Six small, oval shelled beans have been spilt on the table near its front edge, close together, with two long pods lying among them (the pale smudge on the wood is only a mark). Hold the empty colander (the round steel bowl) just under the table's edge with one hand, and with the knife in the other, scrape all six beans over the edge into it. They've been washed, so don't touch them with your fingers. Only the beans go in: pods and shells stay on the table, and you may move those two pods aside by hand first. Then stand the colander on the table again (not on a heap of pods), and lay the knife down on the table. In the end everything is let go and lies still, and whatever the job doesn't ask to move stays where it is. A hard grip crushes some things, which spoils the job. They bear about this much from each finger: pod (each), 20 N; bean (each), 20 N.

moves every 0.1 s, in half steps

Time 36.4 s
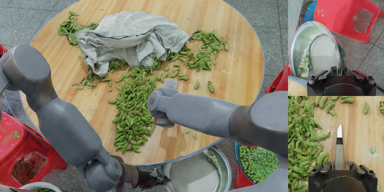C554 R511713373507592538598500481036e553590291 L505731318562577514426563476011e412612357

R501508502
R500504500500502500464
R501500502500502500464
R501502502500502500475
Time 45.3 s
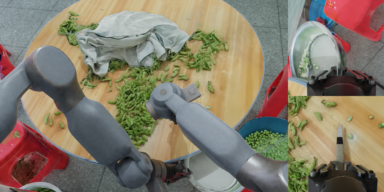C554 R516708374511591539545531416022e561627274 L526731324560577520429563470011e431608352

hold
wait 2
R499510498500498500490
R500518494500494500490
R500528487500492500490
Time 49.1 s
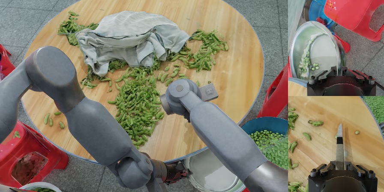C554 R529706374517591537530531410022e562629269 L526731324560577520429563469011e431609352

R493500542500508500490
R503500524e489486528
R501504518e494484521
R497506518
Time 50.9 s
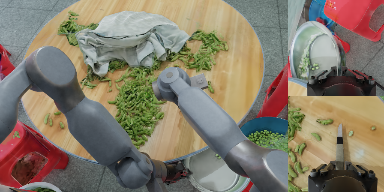C554 R526709385519591536525531408022e555629280 L526731324560577520429563469011e431609352

R504528501499506502490
R506518484
R506506471
R510504457
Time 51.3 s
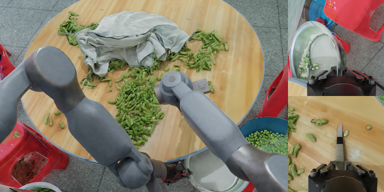C554 R528712383519592536522531408022e556630279 L526731324560577520429563469011e431609352

R509504452
R508504450
R508502450
R508502450
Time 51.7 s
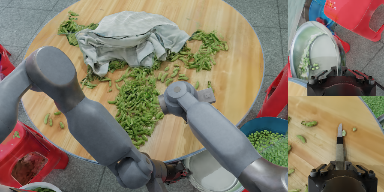C554 R531712373519592535521531408022e561630270 L526731324560577520429563469011e431609352

R508502450
R508504448
R510504447
R508504450
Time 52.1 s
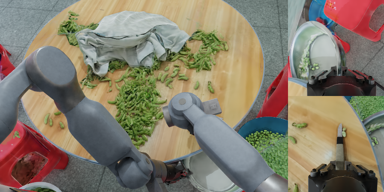C554 R533712363519592535522531407022e566629262 L526731324560577520429563469011e431609352

R508502450
R508502450
R508502450
R508502450
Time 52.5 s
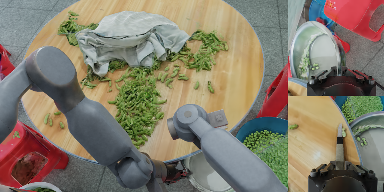C554 R535712354519592535522531407022e570628254 L526731324560577520429563469011e431609352

R508502450
R507496454
R507492460
R503492476
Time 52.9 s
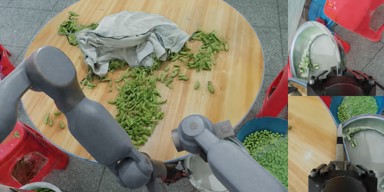C554 R538711346519592535522531407022e572625247 L526731324560577520429563469011e431609352

R498472499
R492448515
R495456518
R496484509
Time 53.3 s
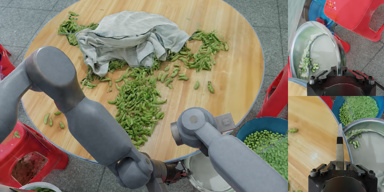C554 R537704348519592536522532408022e573623248 L526731324560577520429563469011e431609352

R497502497
R497502497
R499502496
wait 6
R518502518497494497490 L507500488500504500490
R536502537494486493490 L512500476500510500490
R551498554495484491490 L517502466500516500490
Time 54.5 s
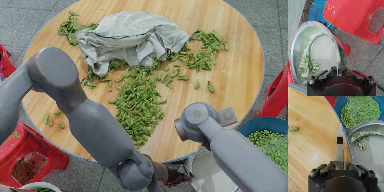C554 R540705351519592534530527409022e572623250 L528731320561578517427563473011e433609351

R554498557495484491490 L516502470500518500490
R554500555493482492490 L519500472500518500490
R554500557493482492490 L518500470500516500490
R556500557495484489490 L519496465500518500490
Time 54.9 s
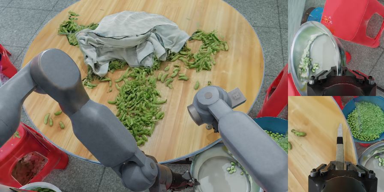C554 R550705362519593532544521413022e571621257 L531731314562578509424563483011e434609350

R556500557495484489490 L517492466500520500490
R556500557493482492490 L517482474499516498490
R558498556495482491490 L515474479500512500490
R560498555495484489490 L509460489500506500490
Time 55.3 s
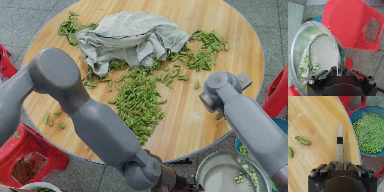C554 R560706372521593530557513419022e568619265 L534728308563578502423563491011e434608351

R556498555493484490490 L508448491
R556496557493482492490 L502446499e475480514
R560498555495484491490 L500444500e469482515
R561500553495486489490 L499444502
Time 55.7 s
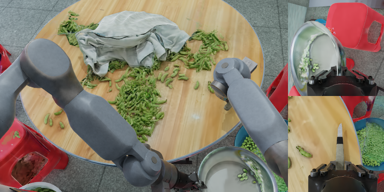C554 R568706382522593529568507427022e564617273 L534719308563578502423563491011e431605352

R555504553493484490490 L500442500500502500490
R542516538496488493490 L501442504
R533530522498496494490 L501442504e470480511
R518532505 L498444507e464486513
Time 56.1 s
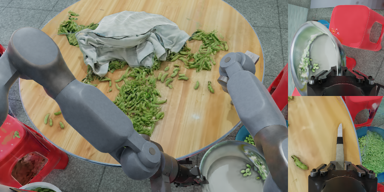C554 R576711390525593528574500433022e558617282 L534706309563578501422563492011e426597354

R504528501 L496444509499502498490
R502514501 L494452516
R502504501e500482506 L494456523
R501498502500500500521e502476508 L489470528500498500490
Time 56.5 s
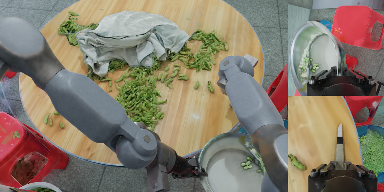C554 R576714390525593527574500433023e557617283 L533697312563578501423563492011e421593356

R502498501500498500521 L488474531500496500490e464494511
R501498504500498500518 L485484536500494500490e461502509
R503496503500500500506 L487488535
L483496534500496500490
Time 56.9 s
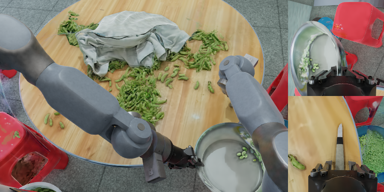C554 R577714390524593527574500433042e558616284 L531694319563577503423563489011e414591358

Re502480506 L485496540
R502476499e508468500 L485498540500496500490
R508450500 L485498542
R518444491 L483500542500496500490
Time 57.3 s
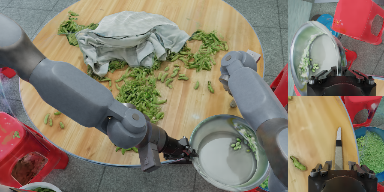C554 R578708390525593527574500433042e559611283 L528694327563577504423563487011e409590358

R526448482 L483500542500494500490
R542460471 L483500542
R547466468 L485498542502496499490
R552472464 L486498544
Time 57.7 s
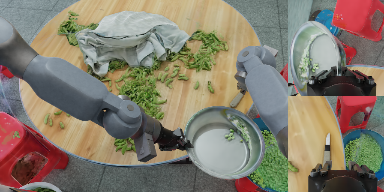C554 R587699384525593527574500433042e565606276 L525694334563577506424563485011e404589359

R552472464e525464466 L485498540500496500490
R552472464e523462466 L483498542501494502490
R554470463 L483500542
R552472464 L485498542500496500490
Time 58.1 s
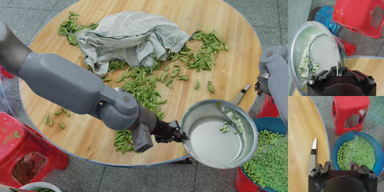C554 R597694378524593527575500433042e569601270 L522694341563578507424563484011e400588359

R550476465 L484500544
R527488480 L484498544502496499490
R508498491e501474498 L483498542502494499490
R494502500e498472507 L483498542
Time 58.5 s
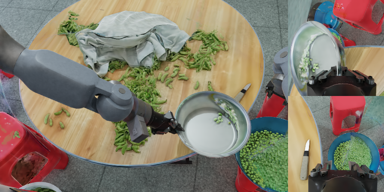C554 R603691373524593527574500433042e571598266 L519694350563577509425563481011e396588359

L485498542500496500490
L484498544
R496504499 L484498544500496500490
R498504499e495476506 L484500544500494500490
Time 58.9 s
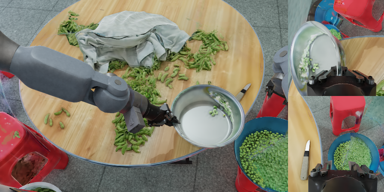C554 R603691373524593527574501433042e570596267 L516694357562577510425563479011e392587359

Re496472507 L484500544
R506496498 L483502540501496502490
L483504542
L488508537502496499490
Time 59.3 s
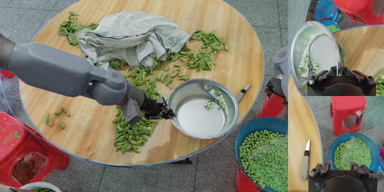C554 R603691373524593527575500433042e570593268 L513695365562578512425563478011e390587359

L489514532
Re496476507 L492512517
Re494476508 L494514508
L499516502
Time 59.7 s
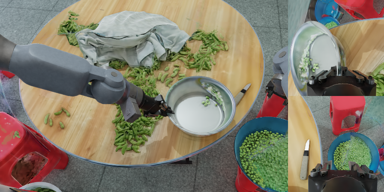C554 R603691373524593527574500433042e569591269 L512697368562577513426563477011e389588359

L496520501
L498510501
L501508502
L501510502
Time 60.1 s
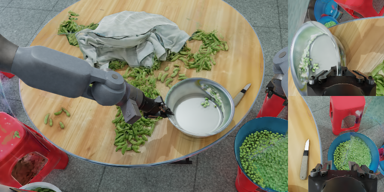C554 R603691373524593527574500433042e569590269 L512699368562577513426563477011e390590359

Re495484506 L500512500
Re495482506 L498512501
L500512500
L500508500
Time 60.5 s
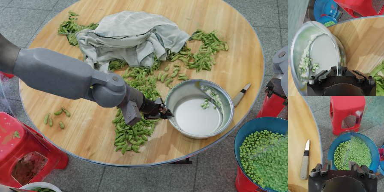C554 R603691373524593527575500433042e569589270 L512702368562578513426563477011e390591359

hold
hold
hold
hold
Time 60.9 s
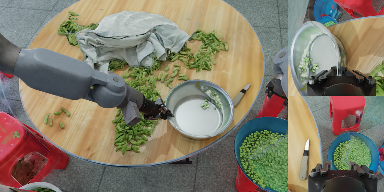C554 R603691373524593527574500433042e569589270 L512702368562578513426563477011e390591359

hold
hold
L498500501500498500532
L498500501500498500532
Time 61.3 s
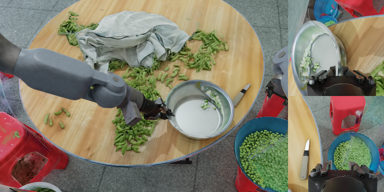C554 R603691373524593527574500433042e569588270 L512702368562577514426563477025e390591359

L499500498498500501526
L498502499498500501508
hold
hold
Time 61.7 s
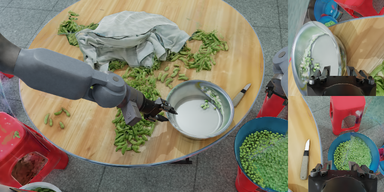C554 R603691373524593527574500433042e569588270 L512702368562577513426563477042e390591359

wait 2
L482478495
L464454492
L450434487
L444428481
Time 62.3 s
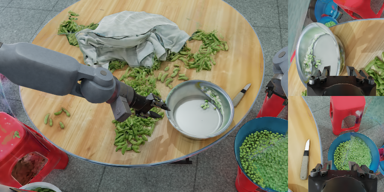C554 R603691373524593527574500433042e569588270 L505694368562577514426563476042e382586358

L449432482
L455438482
L473466487
L493490492
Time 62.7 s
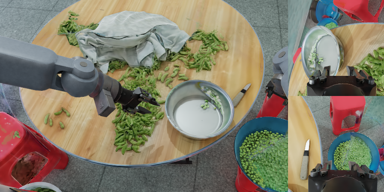C554 R603691373524593527574500433042e569588270 L497682365562577514426563476042e370579354

L498502494
hold
hold
hold
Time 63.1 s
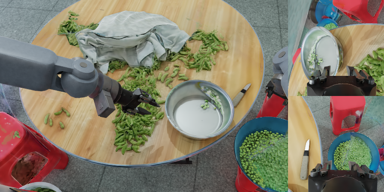C554 R603691373524593527574500433042e569588270 L496682365562577513426563476042e370579354

hold
hold
hold
hold
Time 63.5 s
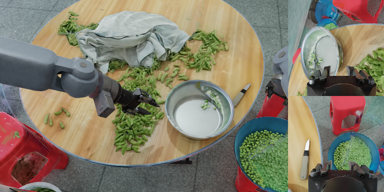C554 R603691373524593527574500433042e569588270 L496682365562577513426563476042e370579354

hold
hold
hold
hold
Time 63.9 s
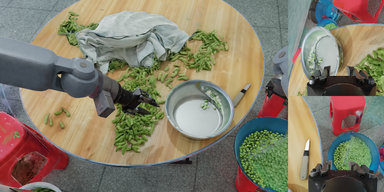C554 R603691373524593527574500433042e569588270 L496682365562577513426563476042e370579354

hold
hold
hold
hold
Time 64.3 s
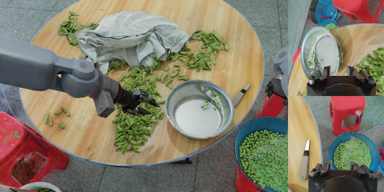C554 R603691373524593527574500433042e569588270 L496682365562577513426563476042e370579354

done
